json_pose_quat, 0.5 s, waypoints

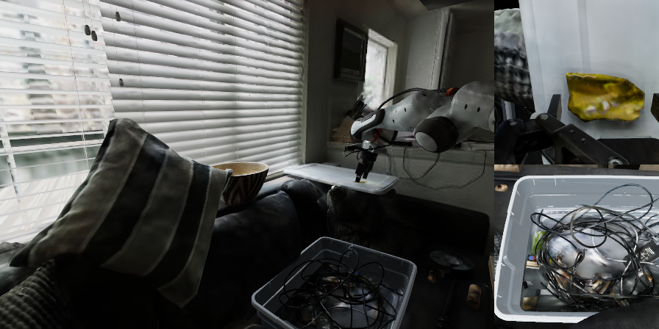R 597 -579 55, 21 0 -98, -7 -100 -2, 87. Camera 221 693 415, 66 -72 -21, -74 -67 -3
{"arm": {"position": [0.597, -0.579, 0.055], "rotation": [0.006, -0.994, 0.038, -0.103], "gripper": 0.087}}

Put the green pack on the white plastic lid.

{"arm": {"position": [0.580, -0.561, 0.102], "rotation": [0.005, -0.994, 0.039, -0.104], "gripper": 0.047}}
